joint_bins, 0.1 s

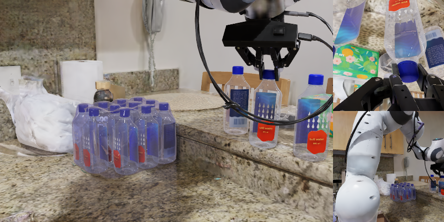R joints -17 9 16 -112 16 154 -26, 726 -10 289, 56 12 -82, -21 98 0, 29. Camera -44 -345 370, 75 63 -21, 64 -77 0

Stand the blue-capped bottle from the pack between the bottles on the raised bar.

128 128 128 128 128 128 128 203
